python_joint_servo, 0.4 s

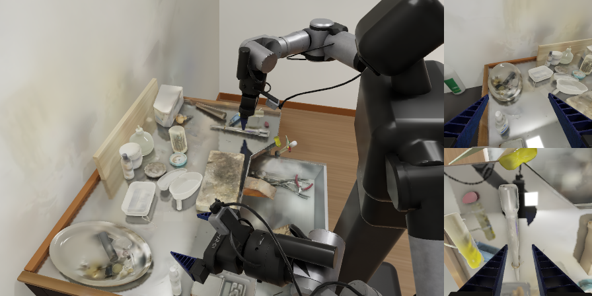R joints -69 -69 52 -102 -83 90 141, 402 -252 51, 0 -1 -100, 4 100 -1, 41. L joints 9 42 29 -135 59 48 93, 441 324 186, 93 -25 -26, -26 -96 0, 103. Camera 293 670 777, 15 -72 -68, -98 -22 1
right.servo_j([-1.201, -1.202, 0.908, -1.775, -1.441, 1.562, 2.460])
right.gripper.move(0.041)
left.servo_j([0.158, 0.726, 0.505, -2.348, 1.038, 0.846, 1.627])
left.gripper.move(0.103)

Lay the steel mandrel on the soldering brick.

right.servo_j([-1.132, -1.249, 0.909, -1.822, -1.432, 1.503, 2.423])
right.gripper.move(0.042)
